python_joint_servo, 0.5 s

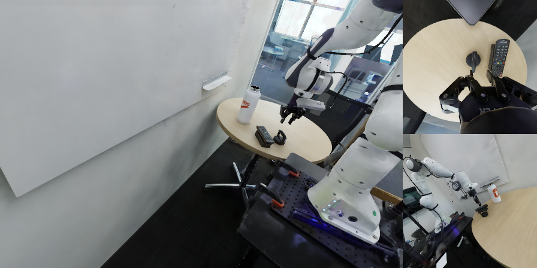R joints -16 14 -34 -144 21 159 -20, 382 299 132, 5 6 -100, -67 74 1, 44. Camera -687 171 581, 72 43 -55, 60 -77 19
arm.servo_j([-0.276, 0.240, -0.587, -2.510, 0.359, 2.783, -0.357])
arm.gripper.move(0.044)

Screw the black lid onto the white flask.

arm.servo_j([-0.340, 0.355, -0.540, -2.445, 0.425, 2.739, -0.403])
